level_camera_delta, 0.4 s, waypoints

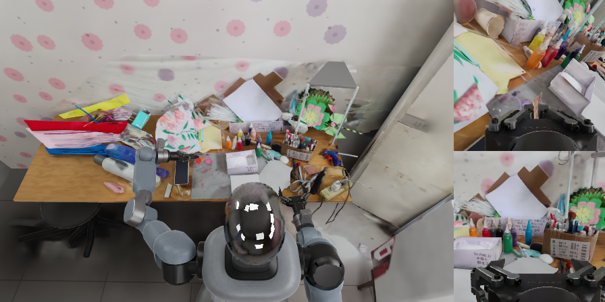R 275 1192 611, -10 25 96, 99 -4 11, 103. L -197 1272 836, 79 52 31, 57 -47 -67, 9. Camera 1341, -2 82 57, 100 3 0

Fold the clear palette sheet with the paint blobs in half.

L489507509500498502491
